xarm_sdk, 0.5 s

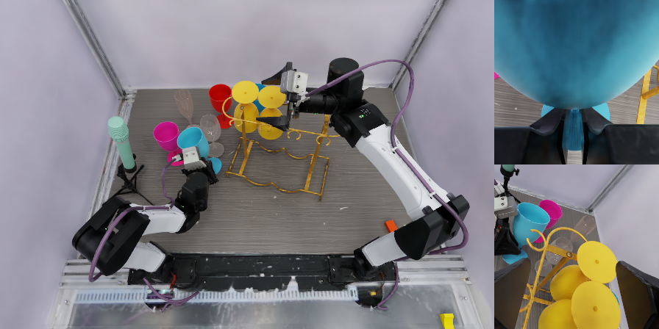R 327 -6 407, 20 97 -10, 86 -13 50, 87. L 328 173 108, 98 1 -19, 6 -96 27, 9. Camera -170 25 965, 50 2 -87, -1 -100 -2
right.set_servo_cartesian([327.3, -6.5, 406.7, 101.3, -59.6, 158.4])
right.set_gripper_position(847)
left.set_servo_cartesian([328.0, 173.4, 107.8, 125.5, -70.4, 56.7])
left.set_gripper_position(85)

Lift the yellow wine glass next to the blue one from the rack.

right.set_servo_cartesian([370.6, -23.2, 390.6, 129.3, -71.7, 123.8])
right.set_gripper_position(850)
left.set_servo_cartesian([324.0, 208.5, 62.0, 173.3, -81.8, 19.9])
left.set_gripper_position(2)
